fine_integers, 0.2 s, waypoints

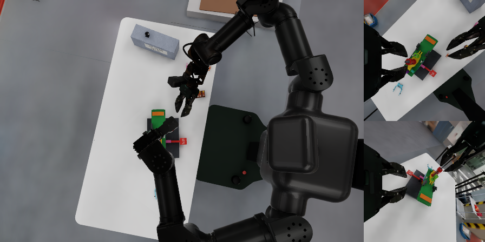R 403 -92 122, 15 75 -65, 67 -56 -49, 34. L 485 74 196, 1 1 -100, -78 63 0, 33. Camera 368 57 1193, 2 -11 -99, -98 -22 1
40254,-9238,12160,-22067,-7721,-5575,3430,48472,7354,19578,-13530,28241,12,3341

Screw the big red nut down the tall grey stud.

40246,-9237,12159,-22069,-7718,-5584,3393,48028,6921,19552,-18345,25397,58,3414
